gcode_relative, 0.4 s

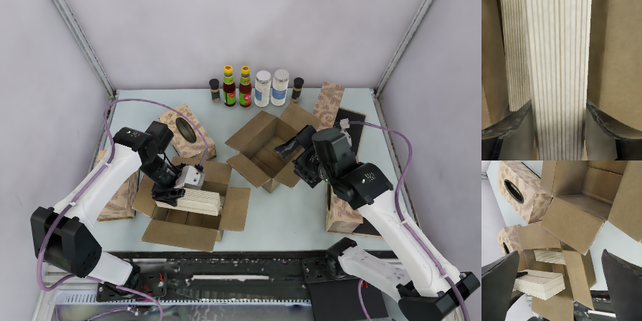R 247 -171 275, 75 22 -62, -39 -61 -69, 84. L 212 147 170, -22 -45 -87, -96 25 11, 42. Camera -139 -14 951, 50 -3 -86, -8 -100 -1

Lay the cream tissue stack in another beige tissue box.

T1 G91 G1 X0.0 Y0.0 Z0.0 A0.0 B0.0 C0.0 S85.3
T2 G91 G1 X0.5 Y0.5 Z-0.3 A0.0 B-0.2 C0.1 S35.4
